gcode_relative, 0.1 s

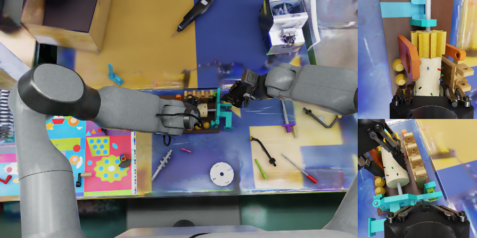R 497 -143 64, 12 45 -88, 97 -26 0, 0. L 457 -60 66, 32 -30 -90, 94 0 34, 50. Camera 136 23 1135, 26 -1 -96, -3 -100 0

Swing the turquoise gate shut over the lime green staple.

T1 G91 G1 X0.5 Y2.2 Z-0.1
T2 G91 G1 X0.0 Y0.0 Z0.0 A0.0 B0.0 C0.0 S7.6
